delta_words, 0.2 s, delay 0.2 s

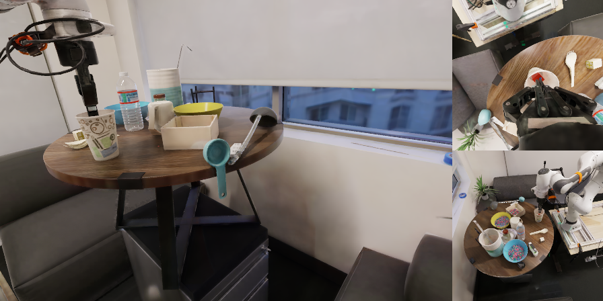R -326 113 558, 0 100 1, -56 -1 83, 5. Camera 223, -2 37 93, 100 6 0

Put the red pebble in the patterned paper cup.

R down 1 tipaway 0 close 5
